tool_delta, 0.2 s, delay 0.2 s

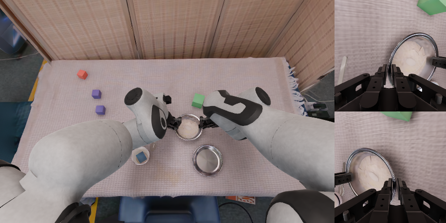R 163 806 272, -42 91 0, 91 42 -1, 10. L 30 805 268, 42 91 -1, 91 -42 0, 10. Camera 858, 0 92 39, 100 0 0

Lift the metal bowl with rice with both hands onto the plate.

R496490478500499500491 L498511481500500500490
